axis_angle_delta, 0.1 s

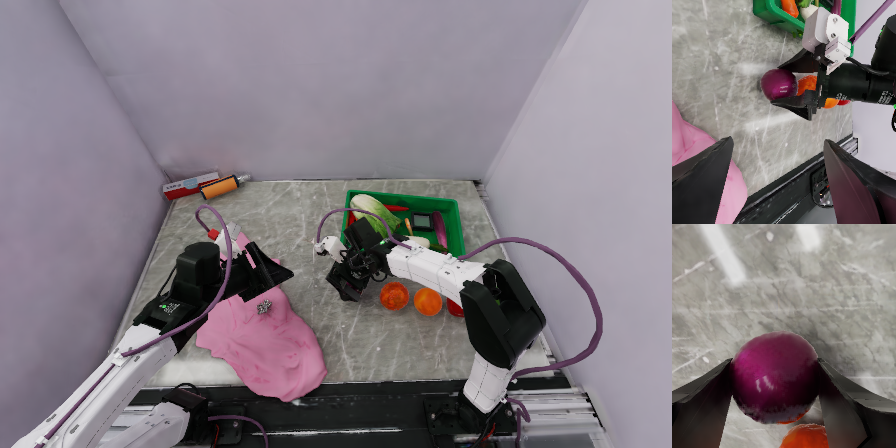R 307 -43 60, 16 49 -86, 90 -43 -8, 67. L 263 122 204, 64 -60 -47, -7 -66 75, 75. Camera -73 5 823, 62 -3 -79, -4 -100 1

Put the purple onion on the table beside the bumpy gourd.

right position: -0.2 0.4 -2.1; rotation: 0.00 0.88 0.48 1.9; gripper: 5.6
left position: 0.0 0.0 0.0; gripper: 7.5
